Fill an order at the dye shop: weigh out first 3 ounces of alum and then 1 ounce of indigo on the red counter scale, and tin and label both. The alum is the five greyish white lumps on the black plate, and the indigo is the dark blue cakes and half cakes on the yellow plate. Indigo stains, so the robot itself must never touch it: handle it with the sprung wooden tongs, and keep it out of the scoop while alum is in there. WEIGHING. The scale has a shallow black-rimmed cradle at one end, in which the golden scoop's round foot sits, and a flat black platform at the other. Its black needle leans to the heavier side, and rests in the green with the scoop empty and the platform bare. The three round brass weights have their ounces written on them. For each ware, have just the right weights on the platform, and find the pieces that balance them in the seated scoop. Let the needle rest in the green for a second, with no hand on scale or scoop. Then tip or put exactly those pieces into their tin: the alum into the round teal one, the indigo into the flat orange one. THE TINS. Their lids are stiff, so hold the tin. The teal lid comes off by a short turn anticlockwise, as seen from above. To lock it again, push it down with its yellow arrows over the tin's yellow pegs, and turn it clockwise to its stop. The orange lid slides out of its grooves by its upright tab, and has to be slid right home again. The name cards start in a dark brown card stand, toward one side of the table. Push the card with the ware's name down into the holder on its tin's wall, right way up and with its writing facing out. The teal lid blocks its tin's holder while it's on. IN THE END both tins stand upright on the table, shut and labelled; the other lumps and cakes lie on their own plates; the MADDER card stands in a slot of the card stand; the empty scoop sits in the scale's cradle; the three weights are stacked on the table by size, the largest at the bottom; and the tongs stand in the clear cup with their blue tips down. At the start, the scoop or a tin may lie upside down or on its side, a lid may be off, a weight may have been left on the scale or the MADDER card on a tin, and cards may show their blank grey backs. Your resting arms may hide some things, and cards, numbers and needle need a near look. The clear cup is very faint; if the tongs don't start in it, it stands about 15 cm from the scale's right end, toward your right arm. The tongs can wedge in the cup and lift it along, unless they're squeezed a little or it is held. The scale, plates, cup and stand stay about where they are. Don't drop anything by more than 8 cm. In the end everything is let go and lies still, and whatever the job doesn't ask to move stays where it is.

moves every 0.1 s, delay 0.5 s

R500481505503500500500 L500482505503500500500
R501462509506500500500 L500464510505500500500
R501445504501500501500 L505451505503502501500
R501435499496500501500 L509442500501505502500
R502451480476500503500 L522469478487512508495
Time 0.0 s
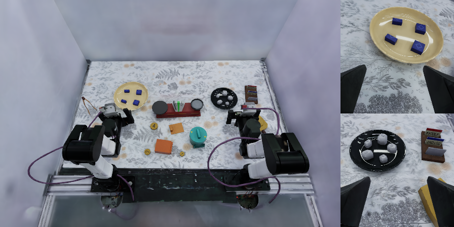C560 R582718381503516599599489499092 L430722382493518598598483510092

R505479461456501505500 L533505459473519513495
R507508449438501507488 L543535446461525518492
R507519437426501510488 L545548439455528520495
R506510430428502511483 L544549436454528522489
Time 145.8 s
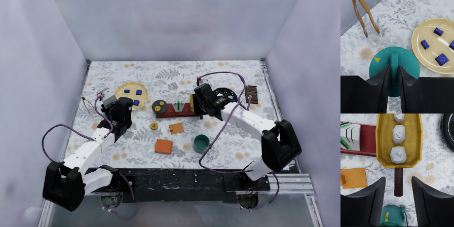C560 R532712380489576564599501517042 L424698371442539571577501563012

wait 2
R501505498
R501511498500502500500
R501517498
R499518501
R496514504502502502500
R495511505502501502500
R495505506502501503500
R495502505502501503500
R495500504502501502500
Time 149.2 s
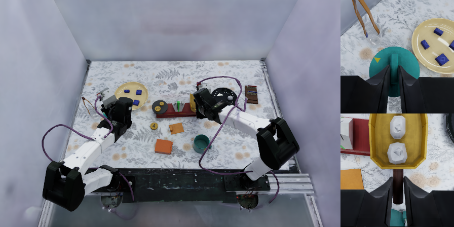C560 R532719379490577563599501516016 L424698371442539571577501563012

R501487500
R501490500
R501493500
R501494501
R499496502
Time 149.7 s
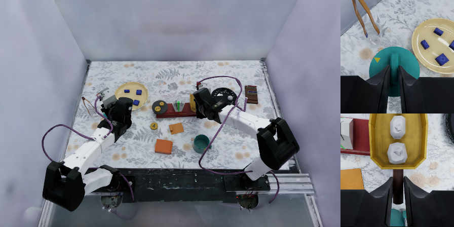C560 R532718379490577563599500516016 L424698371442539571577501563012

R497498504
R496498505
R496498505
R497498505
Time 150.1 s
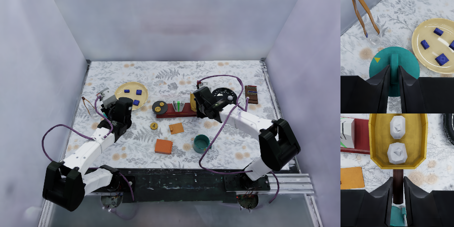C560 R533716378490578562599500516016 L424698371442539571577501563012

R496498505
R497498505
R496498505
R497498504
R497499503
R498500502
hold
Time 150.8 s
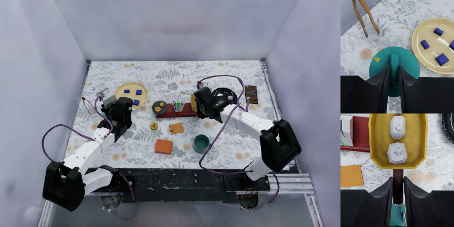C560 R533716378490578562599500516016 L424698371442539571577501563012

hold
R500502500
R501502499
R501502499
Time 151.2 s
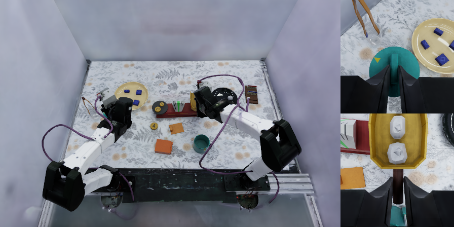C560 R532715379489577563599501516016 L424698371442539571577501563012

R499487503501500501490
R497472507503500503490
R510478488502489501490
R525492466498477498490
R540504445496466495490
R544508437496458494490
R538509436497453494490
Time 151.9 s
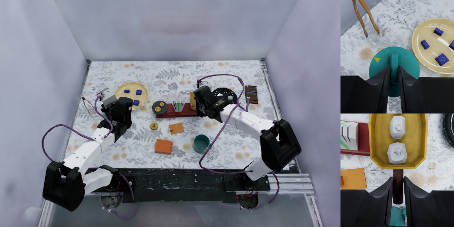C560 R531712380488575565599502516016 L424698371442539571577501563012

R533511435496449494490
R531515432495447494490
R529517429494446495490
R528514429494445495490
